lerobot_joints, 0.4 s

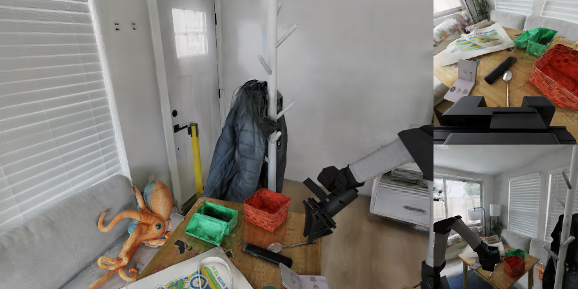R joints -38 101 56 -30 -52 -69, 319 -115 36, 61 52 -60, 63 -78 -4, 25. Camera 215 578 623, 49 -79 -36, -86 -50 -6
{"j1.pos": -38.4, "j2.pos": 101.5, "j3.pos": 55.6, "j4.pos": -30.3, "j5.pos": -52.0, "j6.pos": -69.3, "grip.pos": 34}

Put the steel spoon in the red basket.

{"j1.pos": -37.8, "j2.pos": 105.1, "j3.pos": 53.7, "j4.pos": -22.0, "j5.pos": -52.9, "j6.pos": -67.6, "grip.pos": 34}
